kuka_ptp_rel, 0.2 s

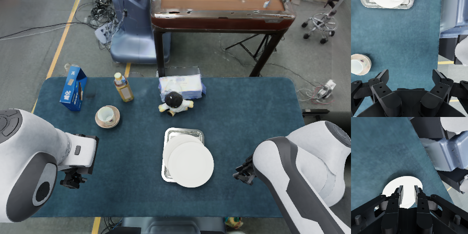R joints -4 -23 -7 -153 19 116 60, 338 -245 228, -15 36 -92, -79 52 33, 23. L joints 0 -40 0 -153 1 112 45, 331 258 308, -1 1 -100, -100 -1 1, 85. Camera 247 -24 905, 40 2 -92, 4 -100 0

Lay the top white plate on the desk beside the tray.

R: PTP_REL {A1 -0.35, A2 3.29, A3 -1.58, A4 -0.20, A5 4.66, A6 0.80, A7 1.70}
R: GRIP(22.8)
